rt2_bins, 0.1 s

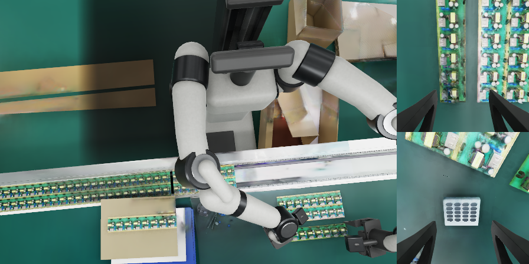R 484 96 42, 0 1 -100, 92 40 1, 59. L 523 349 88, 0 -30 -95, -100 0 0, 55. Base. Camera 270 -138 919, -16 2 -99, 9 100 0

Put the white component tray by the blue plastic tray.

0 128 127 124 128 128 128 86 128 128 128 128 128 128 98 128 128 128
